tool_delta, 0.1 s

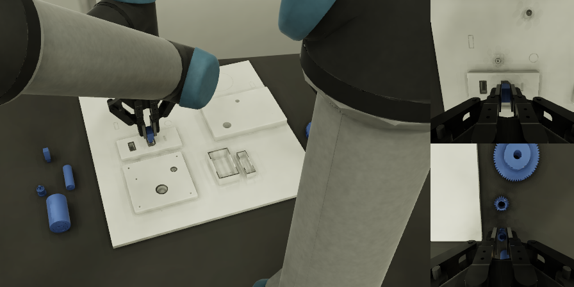R 222 679 586, 0 100 0, 95 0 32, 11. L -126 665 663, 0 100 -1, 95 0 32, 11. Camera 716, 0 73 68, 100 0 0

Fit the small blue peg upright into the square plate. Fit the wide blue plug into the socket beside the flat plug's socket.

R500500500500500500489 L500500502500500500489
